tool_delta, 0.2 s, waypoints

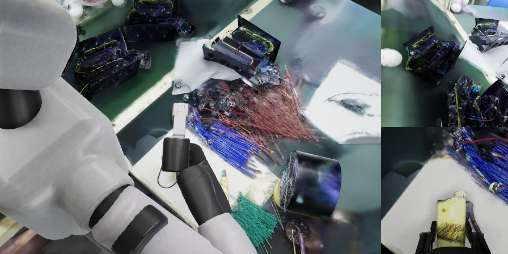R -25 928 414, 2 94 34, 100 0 -8, 47. L -368 828 840, 72 63 30, 53 -21 -82, 30. Camera 973, 0 87 49, 100 0 0

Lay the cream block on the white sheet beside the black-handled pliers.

R507469519501500499455 L500500500500500500501
